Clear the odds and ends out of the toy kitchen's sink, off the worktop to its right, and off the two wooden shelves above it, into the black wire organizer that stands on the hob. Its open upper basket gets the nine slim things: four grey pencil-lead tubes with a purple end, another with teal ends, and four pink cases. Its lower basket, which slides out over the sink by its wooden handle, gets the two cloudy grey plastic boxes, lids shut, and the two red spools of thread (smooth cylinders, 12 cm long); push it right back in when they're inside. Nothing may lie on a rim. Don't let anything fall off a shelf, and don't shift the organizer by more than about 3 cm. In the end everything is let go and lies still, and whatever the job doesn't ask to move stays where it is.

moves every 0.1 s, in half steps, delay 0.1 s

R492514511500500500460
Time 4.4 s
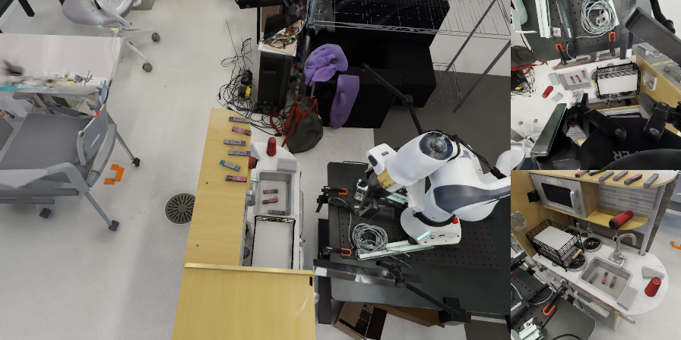C560 R582738362478597509474504403088e717671369

R485528522500500500460
R468558545499496498460
R455580568499494498460
R442606591500492496470
R435622602500490496480
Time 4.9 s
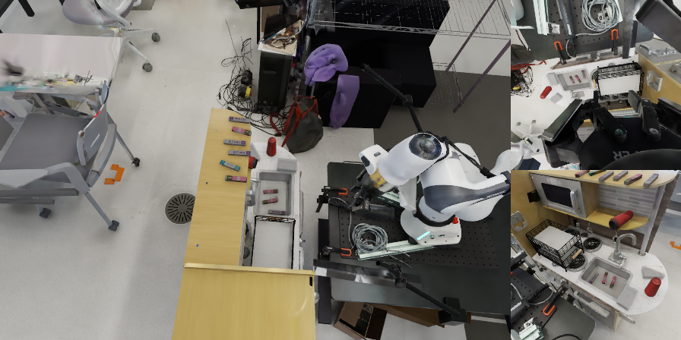C560 R579746366478597508475503403051e712667369

R430630606499488494489
R429634605499488494500
R429636605500486491500
R427638604500486491500
R427640604500486491500
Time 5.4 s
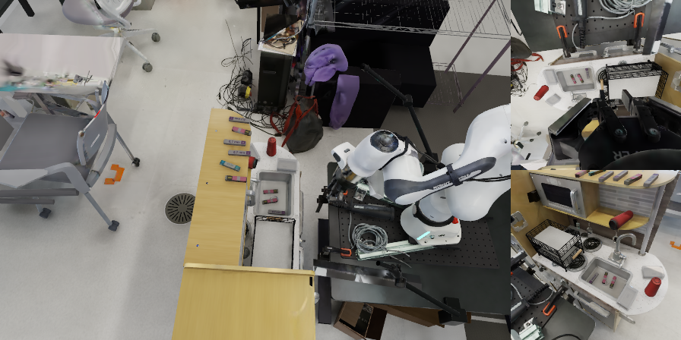C560 R568769384479598506481503402036e688657370

R422638604498486492500
R419640606498486492500
R417642607499486494500
R417646607501486493500
R417648607501488493500
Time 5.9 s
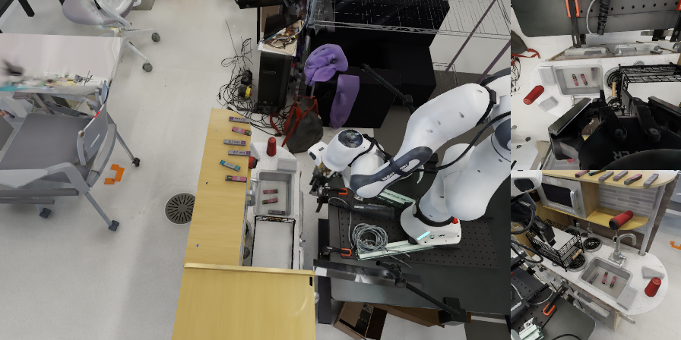C560 R558794401483598504489502401036e653654380

R418648604499488494500
R418650604500488496500
R417650602498488496500
R418652600498488496500
R417654595496488497500
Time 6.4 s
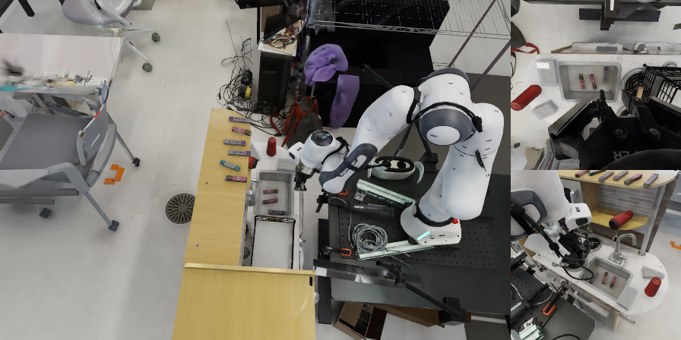C560 R547819419488599503496502400036e622668393

R416654592497488499500
R417656586497488499500
R418658583497486499500
R422652579497486499500
R428646573497488499500
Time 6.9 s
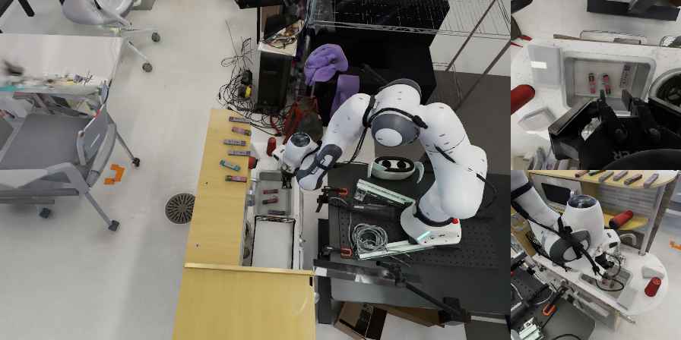C560 R536846434491600501502501400036e604691407

R439626560497490499500
R447610549497490499500
R457582535497492499500
R465562524497494499500
R475538516
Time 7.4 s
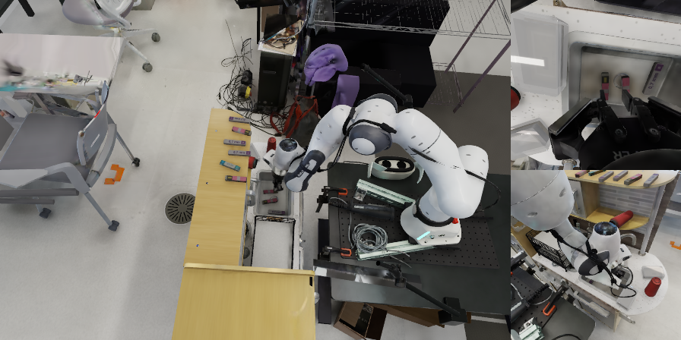C560 R529866442491600500506501400036e597711414

R482518510
R489506508
R492500507
R494498506
R496500505
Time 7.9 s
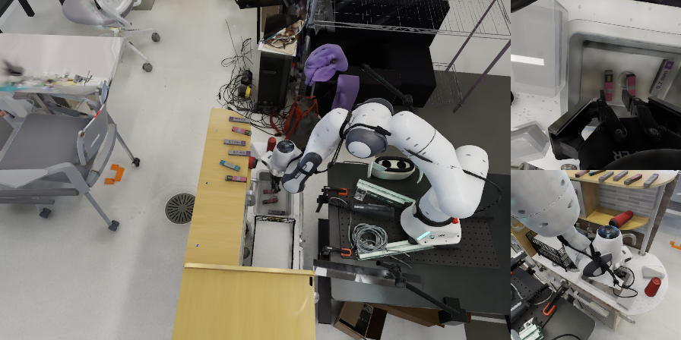C560 R527871444491600500507501400036e596717415

R498500505
R500502504
hold
hold
hold
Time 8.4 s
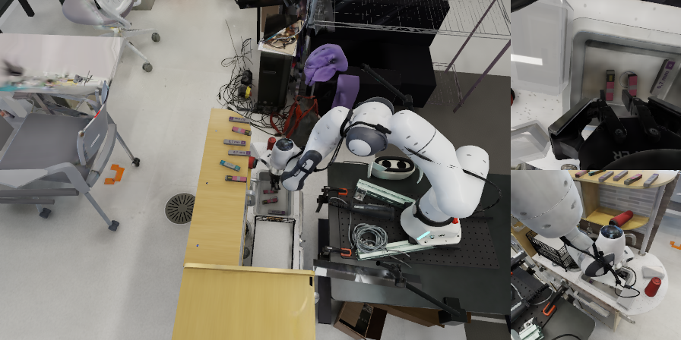C560 R527870445491600499508500400036e597717416

hold
hold
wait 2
R497516499
R497532499
R495554498
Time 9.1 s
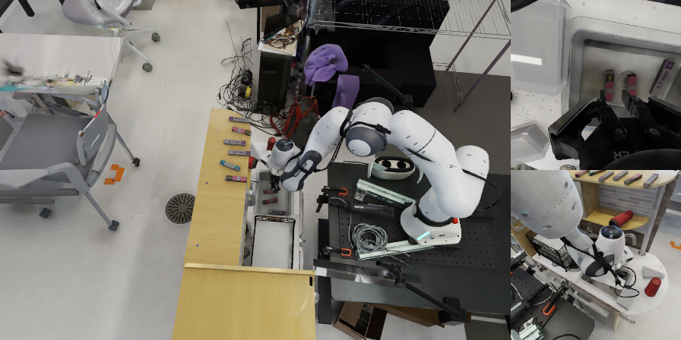C560 R526871444491600499508500400036e597718416

R493570499
R491566500
R488558500
R487538500
R486520503
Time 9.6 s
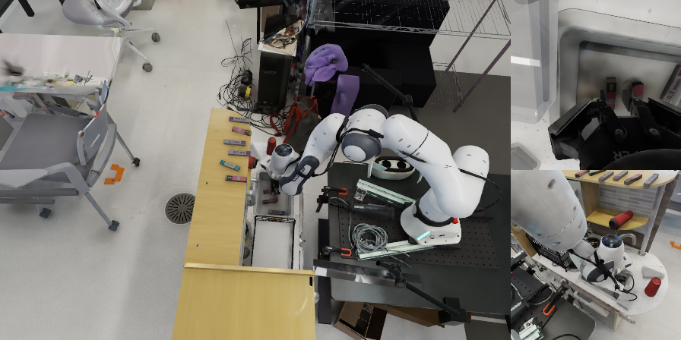C560 R527881444493600498508499400036e595726417

R488506502
R489500501
R491500500
R493500499
R496502500
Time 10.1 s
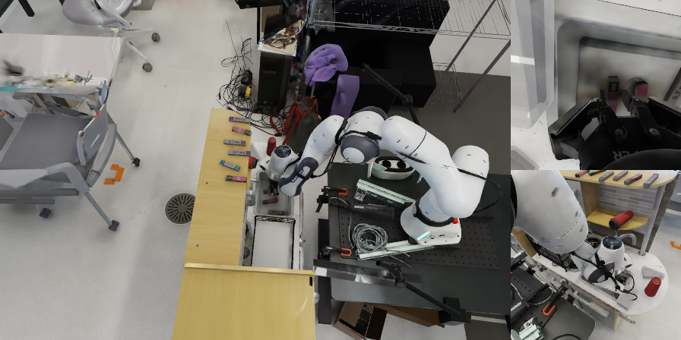C560 R526883444492600498508499400036e595729417

hold
hold
R502502504
R500500504
R500500504
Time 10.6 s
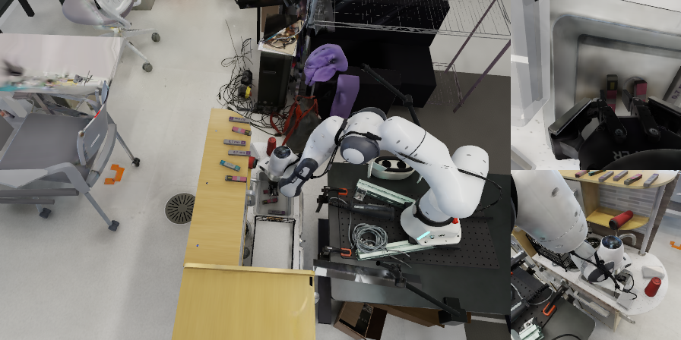C560 R525883444492600498509499400036e595729416

R500500504
hold
hold
hold
hold
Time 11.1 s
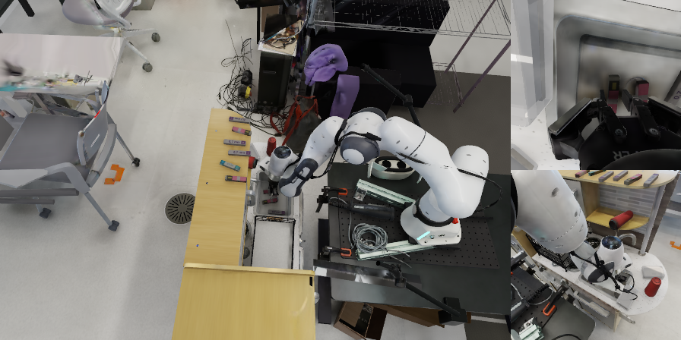C560 R525883444491600499509500400036e595729416

R502498499500502500464
R502498499500502500464
R502498499500500500467
R502500499500500500477
R502500499500500500484
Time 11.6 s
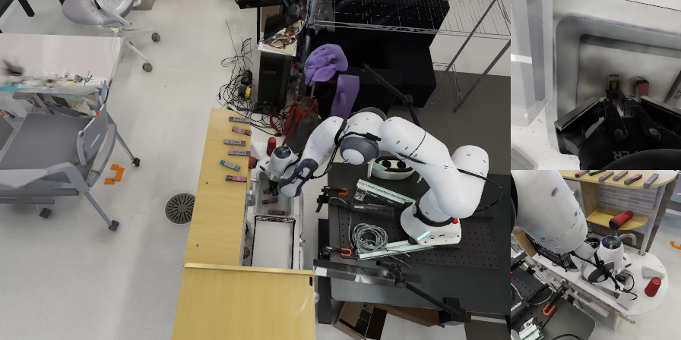C560 R525883444491600499508500400017e595729416

R502500499500500500484
R502500499500500500484
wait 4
R504480498
R504462498
R509424484
R518390470
R527354449
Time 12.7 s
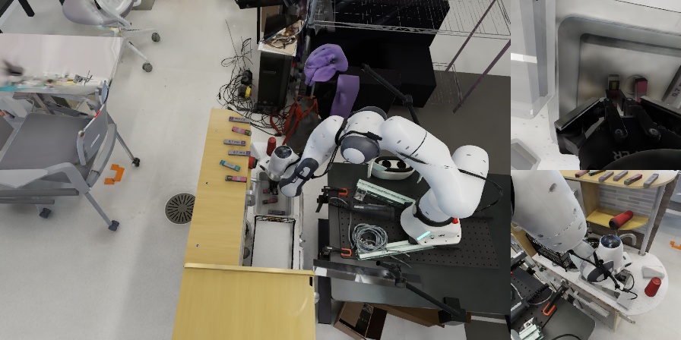C560 R525880444490600500508501400017e595726416

R536332432
R545322419497502495490
R551318410494504494490
R555324400493506492490
R555330392492506490490
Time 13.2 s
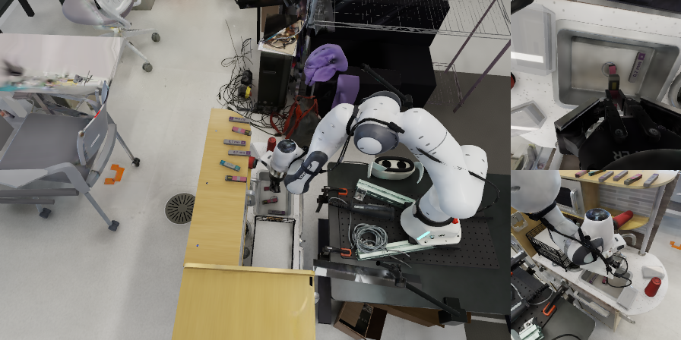C560 R526855434489599500507501400017e599702409

R549340377490508490490
R542348368490508490490
R533362357490508490490
R527374353491508491490
R520390345491508491490
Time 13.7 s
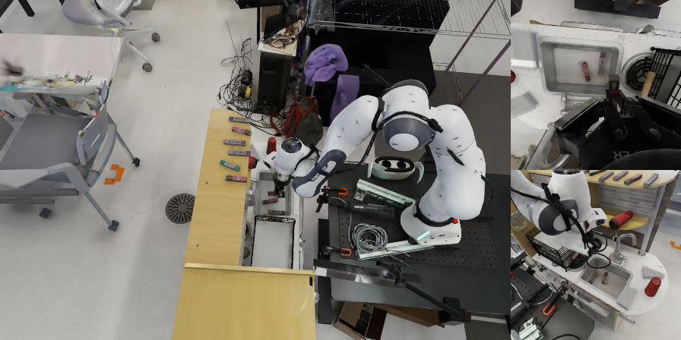C560 R529830412492600497502498400017e608680396

R517402343492506490490
R510420339492506490490
R507434337492508490490
R501456335492508490490
R497474335492508490490
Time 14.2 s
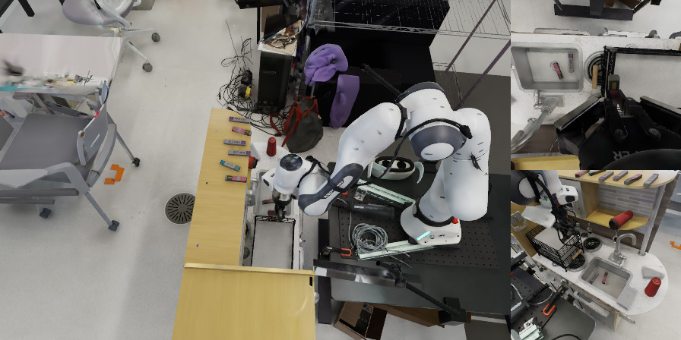C560 R527816382494600494497494400017e615671384

R489498338492508490490
R479516341492508490490
R471544363492506490490
R463570386492506490490
R464586422495504491490
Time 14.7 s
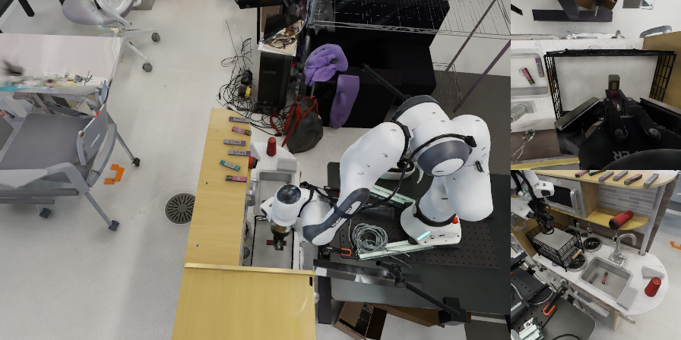C560 R526817353496600491492491401017e612673374

R465590448496502493490
R471576472
R475560488
R479534495
R481514499
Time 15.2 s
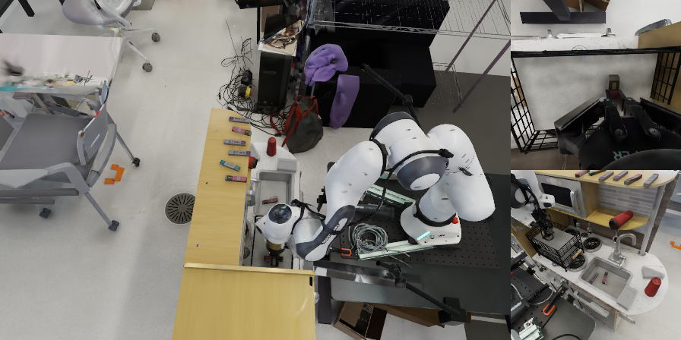C560 R523832345499599490489490401017e602683371

R485500497
R486496496
R489494497
R489496497
R492498498
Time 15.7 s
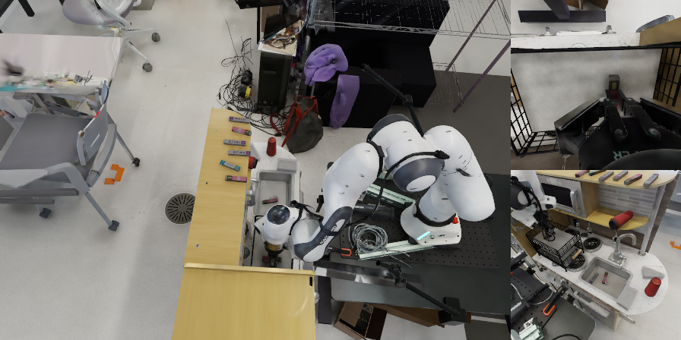C560 R522833345499599490489489401016e601685371

hold
hold
hold
R504500500
R504498500
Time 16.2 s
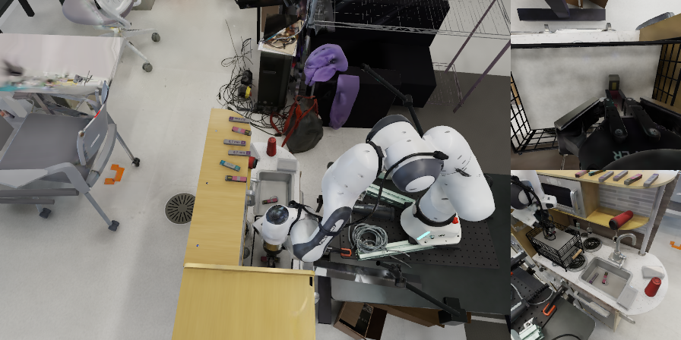C560 R521833344499599490489489401016e601686370

hold
hold
hold
R502496499500500500514
R502496499500500500510
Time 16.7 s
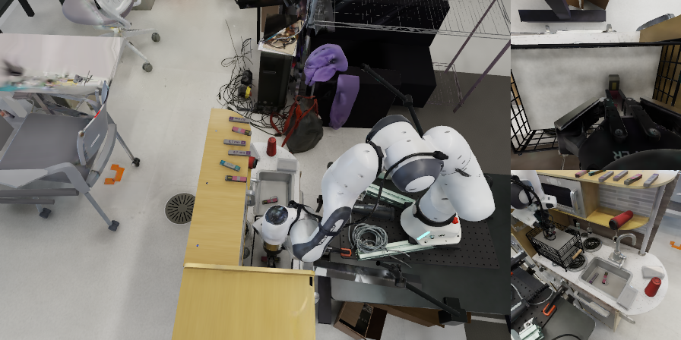C560 R521833345499599490490490401016e601686370

R501484502498500501510
R501472502
R511448524
R521428548
R543418588
